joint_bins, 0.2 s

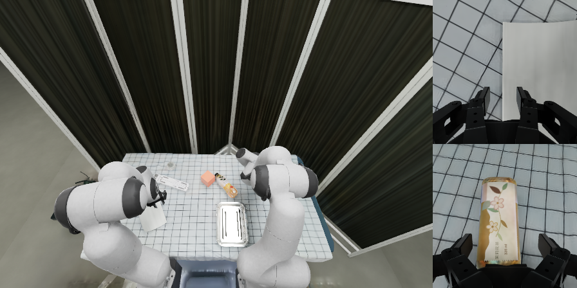R joints -5 27 4 -122 -60 138 82, 570 -347 70, 9 -56 -83, -98 -19 2, 85. L joints -14 2 25 -160 -12 155 126, 341 313 63, -10 -10 -99, -51 86 -3, 36. Camera -109 -39 1138, 67 1 -75, 3 -100 1

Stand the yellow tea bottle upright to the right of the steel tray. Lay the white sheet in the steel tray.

129 134 125 131 124 131 131 255 131 137 121 129 115 135 138 109
